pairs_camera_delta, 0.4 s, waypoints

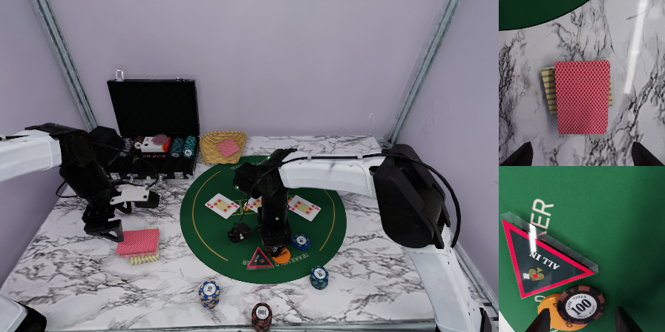R 60 200 707, 2 81 59, -13 -58 80, 49. L -298 136 651, 17 74 65, 11 64 -76, 78. Camera 637, 1 -76 -65

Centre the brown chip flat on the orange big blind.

R: position x=+1 y=+8 z=+4 rotation rx=-1.5 ry=+0.0 rz=+0.6 grip=-1 | L: position x=+0 y=+0 z=+0 rotation rx=+0.1 ry=+0.0 rz=+0.0 grip=+1
